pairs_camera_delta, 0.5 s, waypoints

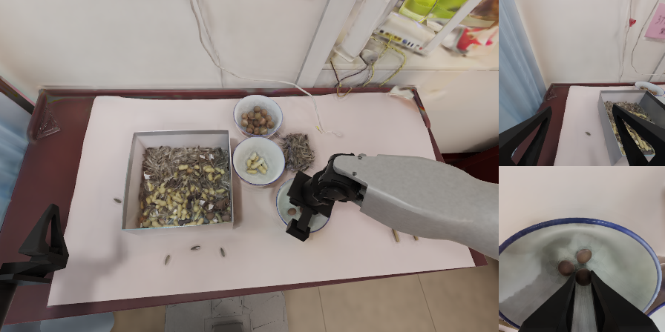R 128 92 590, -15 36 92, -88 -48 4, 22. L -329 69 327, -8 -86 50, 99 -3 11, 89. Camera 603, 10 -38 -92

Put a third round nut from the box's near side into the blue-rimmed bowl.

R: position x=+5 y=-14 z=-36 grip=+14 | L: position x=+0 y=+0 z=+0 rotation rx=+0.0 ry=+0.0 rz=-0.1 grip=-1
